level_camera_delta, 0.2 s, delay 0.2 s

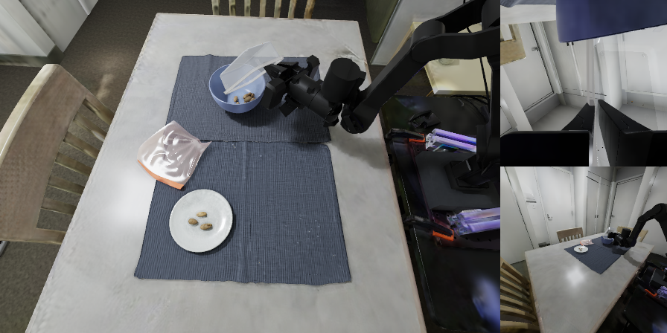R 43 394 469, -74 -4 67, -66 -19 -73, 2. Camera 527, 0 90 44, 100 0 0

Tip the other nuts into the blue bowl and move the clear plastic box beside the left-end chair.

R500497499502500501498
